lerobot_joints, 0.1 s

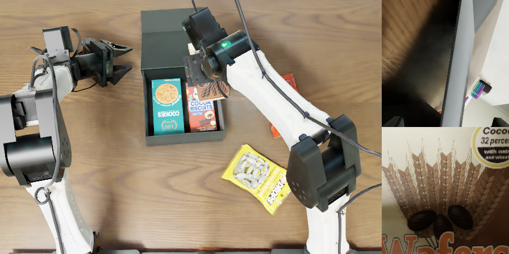R joints 32 123 107 -53 9 20, 444 -11 129, 38 5 -92, 18 -98 2, 73. L joints 9 128 80 -7 56 -66, 508 195 75, 46 -76 -46, 58 -13 81, 48. Camera 34 47 903, 33 -2 -95, -1 -100 2
{"right_j1.pos": 32.0, "right_j2.pos": 122.8, "right_j3.pos": 106.8, "right_j4.pos": -53.0, "right_j5.pos": 8.6, "right_j6.pos": 19.6, "right_grip.pos": 82, "left_j1.pos": 9.2, "left_j2.pos": 127.7, "left_j3.pos": 80.4, "left_j4.pos": -6.9, "left_j5.pos": 56.4, "left_j6.pos": -66.1, "left_grip.pos": 54}

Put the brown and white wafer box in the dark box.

{"right_j1.pos": 42.2, "right_j2.pos": 123.1, "right_j3.pos": 107.4, "right_j4.pos": -53.6, "right_j5.pos": 16.3, "right_j6.pos": 34.6, "right_grip.pos": 36, "left_j1.pos": 9.2, "left_j2.pos": 127.7, "left_j3.pos": 80.4, "left_j4.pos": -6.9, "left_j5.pos": 56.4, "left_j6.pos": -66.1, "left_grip.pos": 55}
